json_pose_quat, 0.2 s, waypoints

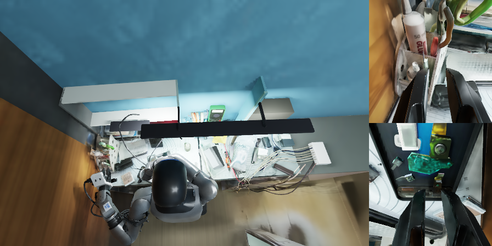R 132 197 27, 15 32 -94, -92 38 -2, 16. L 150 363 159, 90 22 -37, 24 -97 1, 17. Camera -25 -38 1046, 42 -2 -91, -6 -100 -1
{"right": {"position": [0.132, 0.197, 0.027], "rotation": [0.151, -0.548, 0.818, 0.091], "gripper": 0.016}, "left": {"position": [0.150, 0.363, 0.159], "rotation": [0.065, -0.823, -0.101, -0.556], "gripper": 0.017}}

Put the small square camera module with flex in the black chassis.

{"right": {"position": [0.147, 0.116, 0.057], "rotation": [0.131, -0.472, 0.869, 0.073], "gripper": 0.015}, "left": {"position": [0.149, 0.363, 0.159], "rotation": [0.064, -0.823, -0.102, -0.555]}}
